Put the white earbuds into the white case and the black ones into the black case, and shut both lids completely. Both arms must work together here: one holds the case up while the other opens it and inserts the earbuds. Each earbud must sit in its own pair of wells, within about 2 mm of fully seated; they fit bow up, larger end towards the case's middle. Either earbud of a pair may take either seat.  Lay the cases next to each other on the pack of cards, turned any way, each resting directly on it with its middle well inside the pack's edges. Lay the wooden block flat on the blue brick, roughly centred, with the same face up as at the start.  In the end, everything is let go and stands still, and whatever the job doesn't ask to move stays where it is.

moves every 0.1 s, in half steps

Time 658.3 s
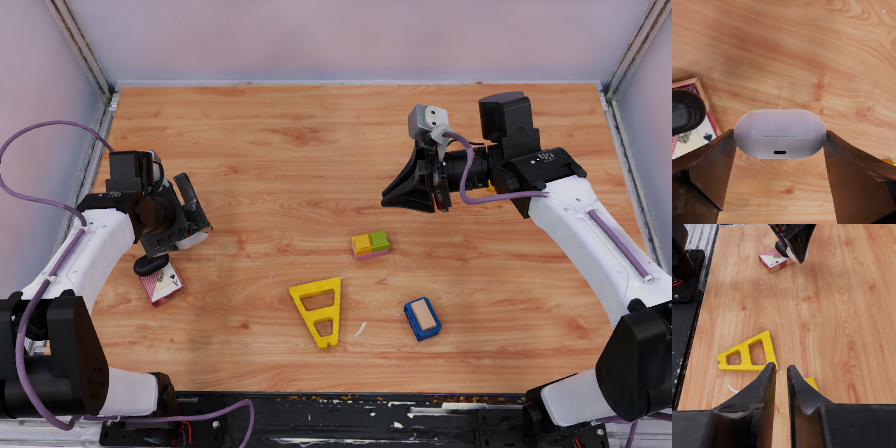C559 R516668367403525503504503600012 L432711373503586551590475536068

L404510383450466537490
L426506404461474530490
L440504423469480525490
L462498452482486517490
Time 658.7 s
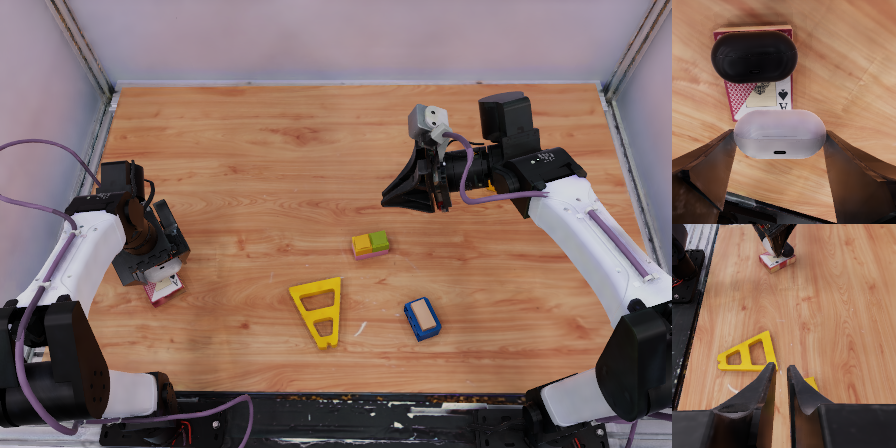C559 R516668367403525503504503600012 L422714360485594531587497550068

L478496471491492511490
L489494483497494505490
L492492490
L495492492
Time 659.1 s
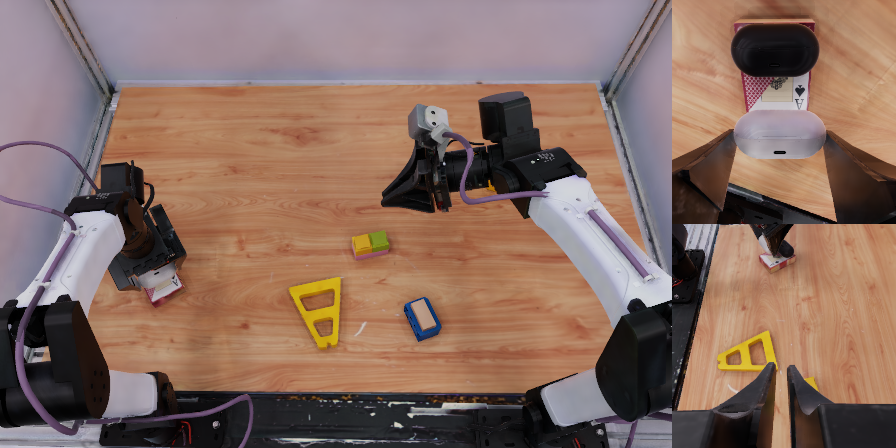C559 R516668367403525503504503600012 L420714358481594528586502551068

L495492492
L496494495
L498496496
hold
